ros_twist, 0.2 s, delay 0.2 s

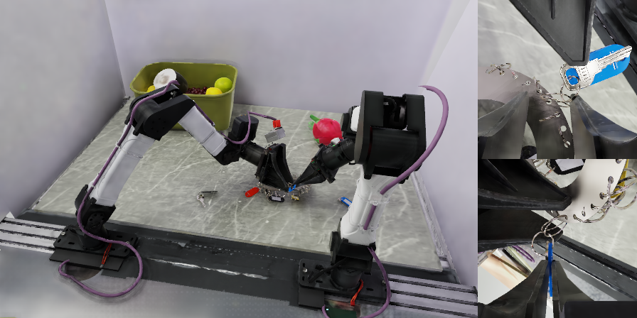R 222 -188 103, 7 67 -74, -34 -68 -65, 3. L 237 -162 76, -43 -90 -9, -88 40 26, 33. Camera -452 -143 705, 77 14 -62, 17 -98 0

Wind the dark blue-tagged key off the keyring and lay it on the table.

right_twist: {linear: {x: 0.006, y: 0.002, z: 0.002}, angular: {x: 0.00, y: -0.03, z: 0.00}}
right_gripper: {position: 0.000}
left_twist: {linear: {x: -0.005, y: 0.005, z: -0.006}, angular: {x: -0.02, y: 0.00, z: -0.01}}
left_gripper: {position: 0.022}
